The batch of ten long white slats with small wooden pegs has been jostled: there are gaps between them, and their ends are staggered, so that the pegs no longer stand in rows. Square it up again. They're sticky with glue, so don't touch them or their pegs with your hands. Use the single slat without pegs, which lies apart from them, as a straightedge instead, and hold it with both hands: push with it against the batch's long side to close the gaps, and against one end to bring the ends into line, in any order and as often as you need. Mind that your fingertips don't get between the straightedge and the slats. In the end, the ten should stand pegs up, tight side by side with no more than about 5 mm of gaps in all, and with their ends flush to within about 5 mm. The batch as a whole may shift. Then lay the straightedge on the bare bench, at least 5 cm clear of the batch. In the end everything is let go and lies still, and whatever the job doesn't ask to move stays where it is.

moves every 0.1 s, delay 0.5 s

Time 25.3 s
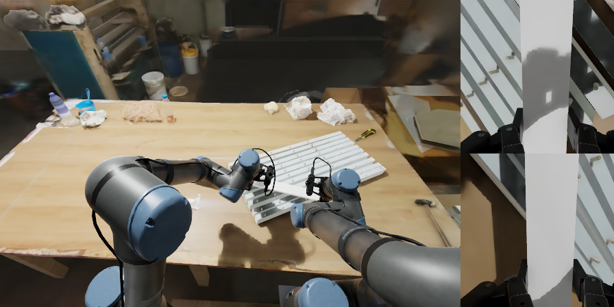C546 R601706380512591540524459588043 L524706402511591540475541412044

R513500504503495500490 L512499489503495499490
R513499504503495500490 L512499488502494499490
R513498505503494500490 L512499488502494499490
R514499505502494500490 L513499488502494500490
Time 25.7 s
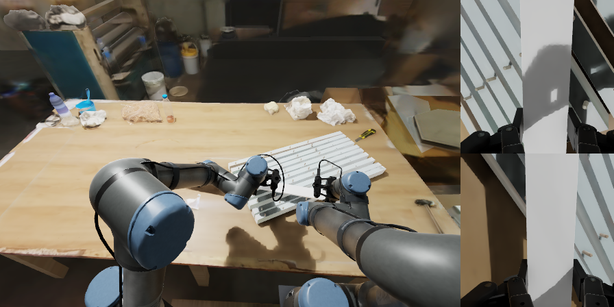C546 R606706382509590543519456588043 L527706398509590543481544412044

R514499504503494500490 L513499488503495500490
R510499503502496500490 L510499491502496500490
R509499503502496500490 L510499491502496499490
R510499504502496500490 L510499492502496499490
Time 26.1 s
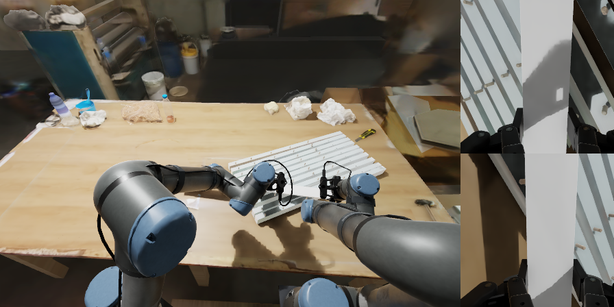C546 R611706383507588546513453587043 L531706395507588546487547413044

R512500504503495500490 L513500489503495499490
R512499504503495500490 L513499489503495500490
R512499504502495500490 L513499488502495500490
R512499505502494500490 L513498489502495500490
